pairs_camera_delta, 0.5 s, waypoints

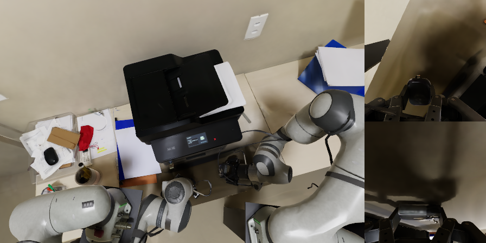R 224 273 1076, -66 15 74, -18 92 -35, 67. L 36 317 974, 16 24 96, -73 -63 28, 39. Camera 1127, -5 -36 -93

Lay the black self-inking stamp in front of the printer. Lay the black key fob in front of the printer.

R: position x=+0 y=+0 z=+0 rotation rx=+0.0 ry=+0.1 rz=+0.0 grip=-40 | L: position x=+16 y=+18 z=+73 rotation rx=+2.3 ry=+3.2 rz=-2.5 grip=-39
